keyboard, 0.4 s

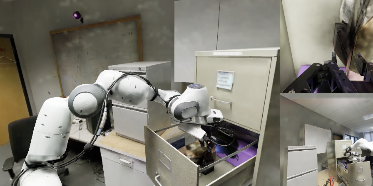R 310 487 690, 23 96 13, -50 0 87, 38. Camera 789, -1 26 97, 100 5 0

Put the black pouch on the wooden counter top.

> x1
